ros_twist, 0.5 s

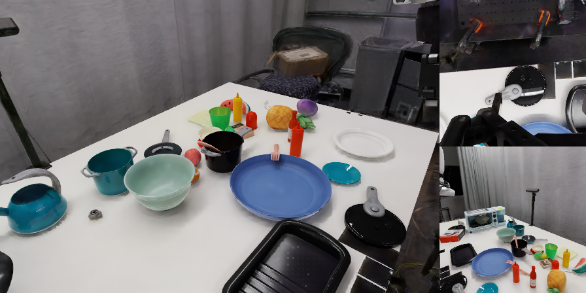R 306 27 284, -24 2 -97, 7 100 0, 88. Camera 295 572 492, 57 -63 -53, -76 -65 -4

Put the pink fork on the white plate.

twist: {linear: {x: 0.083, y: -0.043, z: -0.014}, angular: {x: -0.28, y: -0.09, z: -0.31}}
gripper: {position: 0.088}
